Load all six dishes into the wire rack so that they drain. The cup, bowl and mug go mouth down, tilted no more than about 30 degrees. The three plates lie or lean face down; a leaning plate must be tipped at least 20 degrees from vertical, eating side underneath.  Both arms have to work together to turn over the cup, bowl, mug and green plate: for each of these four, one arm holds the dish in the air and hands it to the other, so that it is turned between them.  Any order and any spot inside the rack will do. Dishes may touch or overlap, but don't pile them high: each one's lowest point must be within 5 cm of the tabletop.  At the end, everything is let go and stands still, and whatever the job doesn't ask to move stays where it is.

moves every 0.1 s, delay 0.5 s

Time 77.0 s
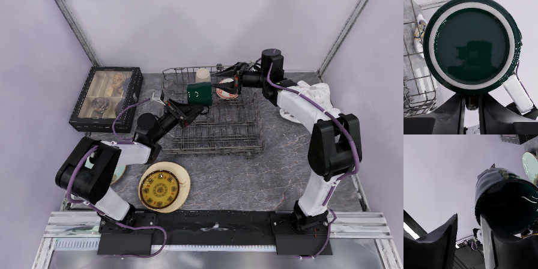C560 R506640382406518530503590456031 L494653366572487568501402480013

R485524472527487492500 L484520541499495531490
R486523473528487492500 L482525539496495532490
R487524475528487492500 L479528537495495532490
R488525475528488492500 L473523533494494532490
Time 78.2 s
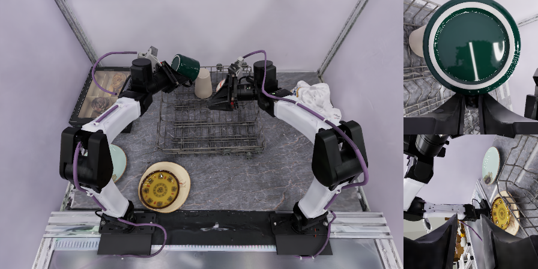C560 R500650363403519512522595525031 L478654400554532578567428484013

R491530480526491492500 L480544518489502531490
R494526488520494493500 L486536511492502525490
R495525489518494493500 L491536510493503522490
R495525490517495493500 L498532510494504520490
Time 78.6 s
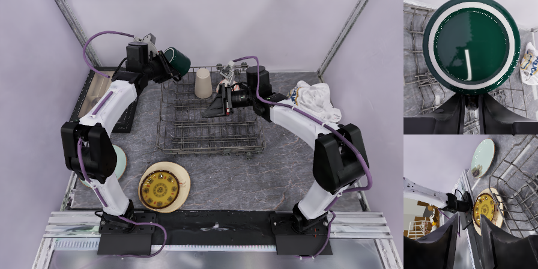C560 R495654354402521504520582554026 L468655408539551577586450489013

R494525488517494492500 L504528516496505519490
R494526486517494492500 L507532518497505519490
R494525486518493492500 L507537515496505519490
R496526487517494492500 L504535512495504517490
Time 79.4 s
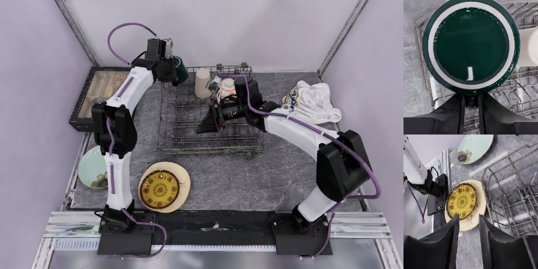C560 R490660345404527497513556582026 L466677420520570568598484488013

R496531481526489490500 L497519500500500506490
R497531482526489490500 L497515501501500504490
R498531483526489489500 L498513500501500504490
R498531484526489489500 L498513499501500503490
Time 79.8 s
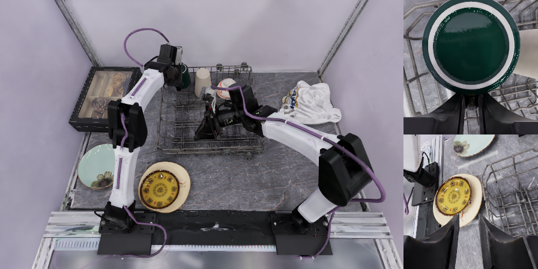C560 R487664339405532494506536593026 L468692424513576564599496485013

R498531485527488489500 L498511498500500503521
R499532485526488489500 L498508497499500503521
R500532485526488489500 L498504497500500503520
R501531486526488489500 L497507493497500504500
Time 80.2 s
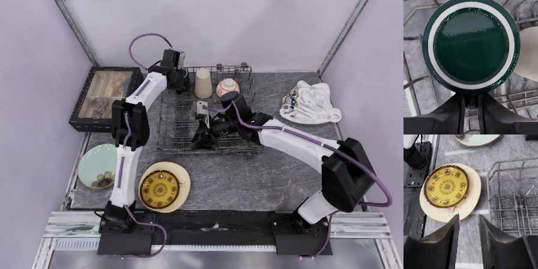C560 R485668332408538491495512599026 L468697425512576564599498484013

R501531486527487489500 L495502487496500504500
R501530486527487489500 L494498482495500505500
R502530487527487489500 L492486475495500504500
R503530487527487489500 L492473468495500504500
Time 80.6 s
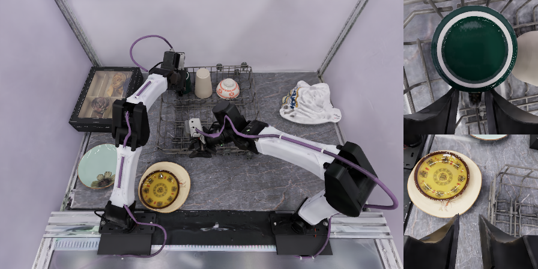C560 R482672326412545490482488598026 L469697427513573567599498484033

R503529488527487489500 L493467467496500503500
R503529489527487489500 L493467468496500503500
R502528489527487490500 L494484473494500504500
R502528489527487490500 L494503475491500504500
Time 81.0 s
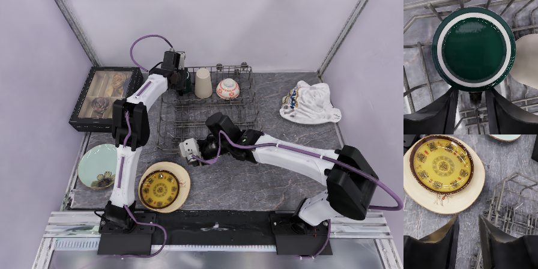C560 R481677321416553490468466589026 L468697426512573567599498484034

R502526490528486491500 L494515477490500505500
R500523492528486491500 L494517478490500505500
R499521493529486492500 L495516480490500504500
R499521493529486492500 L495514480491500504500
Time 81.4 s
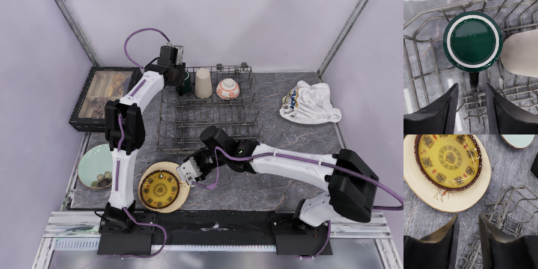C560 R480681316420559491456451575026 L468685423513570571599498484034

R501519497522490493500 L495512482492500504500
R502519498520491493500 L496509486494500503500
R501517499519492493500 L497502491496500502500
R501519496518491493500 L498496497
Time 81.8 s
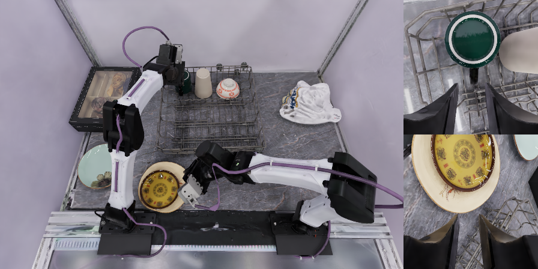C560 R480686311425565494443439555026 L468684422512570570599499484034

R502518497514493493500 L499493500
R503519499513494493500 L500492502
R503520499513495493500 L501493504
R502522496513494492500 L501494504
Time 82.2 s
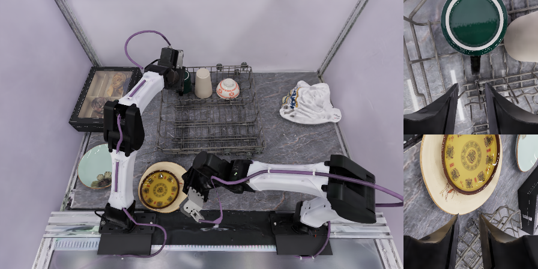C560 R479688308427569499435432533026 L467689417510576564599501484034

R503521497511495493500 L501495504
R503521499510496493500 L501496504
R504522500509497492500 L501496504
R504522500507497492500 L501498503
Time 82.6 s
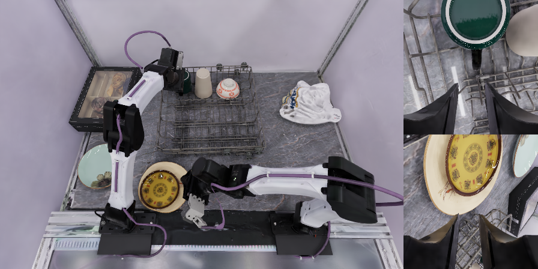C560 R478689306428570501432430522026 L466689416509577563599501484034

R504521500505498493500
R505522502504499493500
R505522502503500493500 L500502501
R505522502503500493500 L500502501
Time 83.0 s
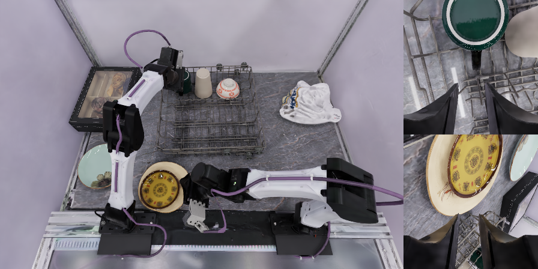C560 R477689305429570504430429511026 L466687417509577564599501484034

R505520501502500494500 L500502501
R504513500501500496500 L500502501
R502505500 L500502501
hold
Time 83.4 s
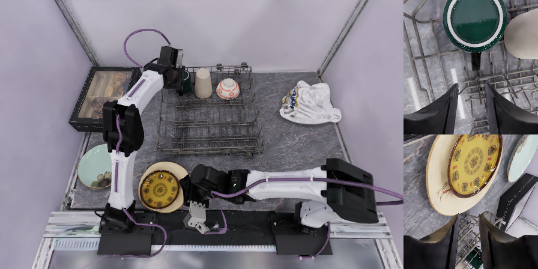C560 R477690305429571505430429508026 L467687417509576564599501484034

hold
L500502500
L500502500
L500502500
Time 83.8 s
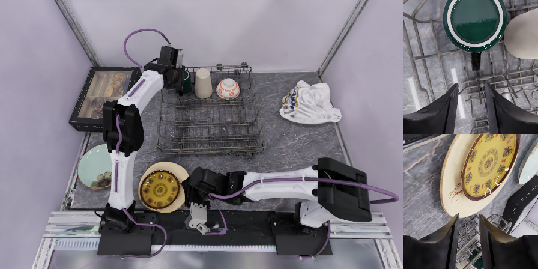C560 R479695305434575506426433507026 L467687417509576564599501484034

R496505499 L496501496500498498500
R493510499 L493499491499497497500
R487521499 L484496479497493493500
R482529500 L478490468495490490500
R484522501 L480486473496491490500
R484515502 L477483474497489488495
R482506503501501504500 L476488470496488487495
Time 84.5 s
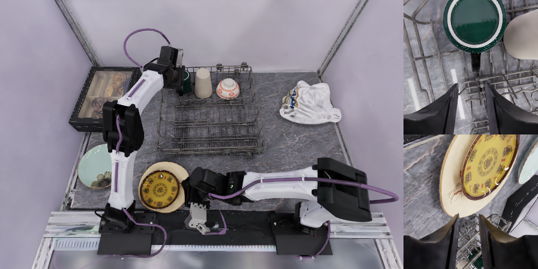C560 R478695305433574506426433507026 L467687417510576565599501484034

R480505504501501504500 L475498461492488486500
R479505504500501503500 L473498459492487485500
R481503503 L472495461493486484500
R483502503 L474497459493486484500
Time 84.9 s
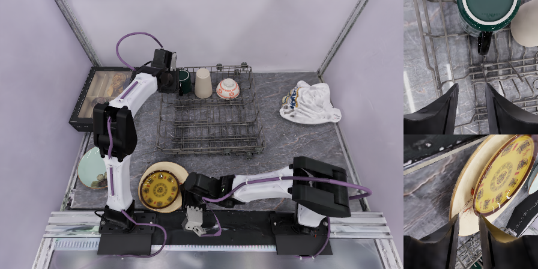C560 R476705304436577505424436506026 L461684411509577563599496491033

R487501502 L474500459493486484500
R489499501 L475503458493486484500
R491499501 L475505458493487484500
R493499501499502500475 L475507459494487484495
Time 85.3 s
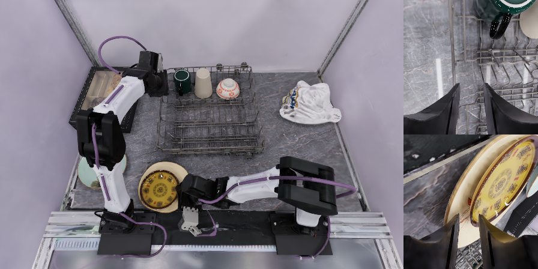C560 R471708305434575505425434505026 L453681401510578561599486502029

R494499501499502500475 L475507459495487484495
R496498501499502500485 L476508459495487484500
R498499501498502499494 L477509458496487484500
R499500501498502498495 L479510459496487483500
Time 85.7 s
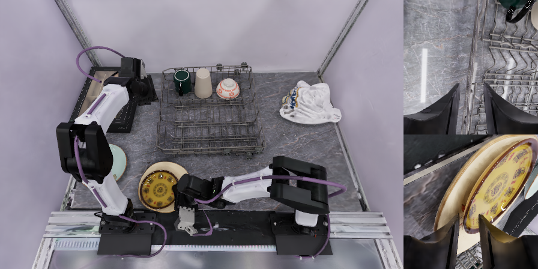C560 R468709305433574506426433505025 L442679389511580559595474518029

R499501501498501498495 L480512458497487483500
R502500501498501498495 L481512458497487483500
R505498501498501498496 L482513457497487484500
R506495501 L482513458497488484500
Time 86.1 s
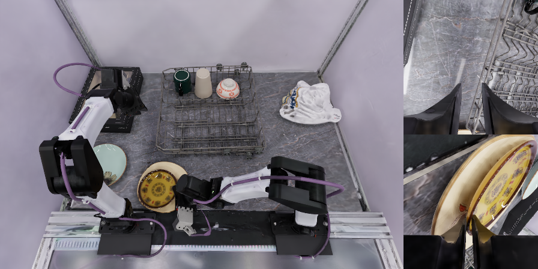C560 R467708305432573506427432504007 L433679379511580559589465530025

R507487503 L484513457498487484500
R509480504 L485514456498487483500
R510473505 L488515455497488483500
R509471505 L490514455498488483500
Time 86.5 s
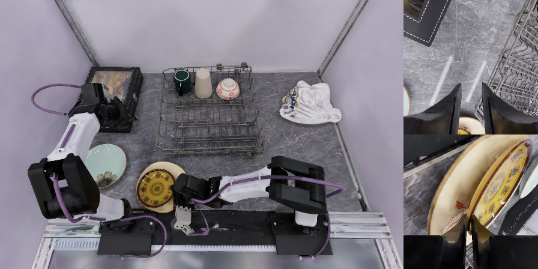C560 R465707306432573506427432505006 L423680366512579560577455544025

R506471506 L492516453497487483500
R501470506500500504496 L496518453496488483500
R497471505501499505496 L498518452496488483500
R495472504501499506496 L499519452496488483500
